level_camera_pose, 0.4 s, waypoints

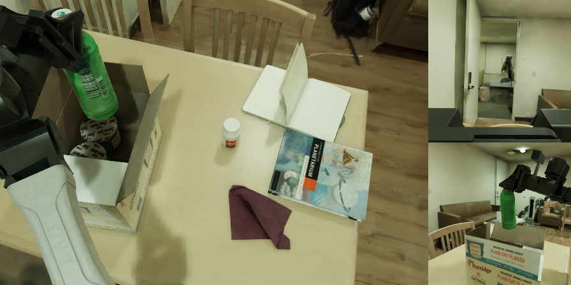R -225 336 434, 22 -28 94, 97 -4 -24, 27. Camera 814, 0 85 52, 100 0 0
R444584358522472594597496476027

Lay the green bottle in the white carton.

R442627367523496597597490477000
